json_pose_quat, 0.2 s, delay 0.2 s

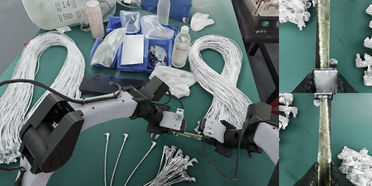R 345 -243 60, 31 54 -78, 95 -21 24, 16. L 370 -124 50, 5 -62 -79, -95 20 -22, 28. Camera 1 -59 716, 61 8 -79, 14 -99 0
{"right": {"position": [0.345, -0.243, 0.060], "rotation": [0.107, -0.710, -0.621, -0.315], "gripper": 0.016}, "left": {"position": [0.370, -0.124, 0.050], "rotation": [0.175, 0.568, -0.756, 0.275], "gripper": 0.028}}

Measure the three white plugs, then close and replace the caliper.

{"right": {"position": [0.345, -0.239, 0.051], "rotation": [0.110, -0.712, -0.622, -0.307], "gripper": 0.000}, "left": {"position": [0.367, -0.136, 0.043], "rotation": [0.187, 0.568, -0.754, 0.274], "gripper": 0.000}}
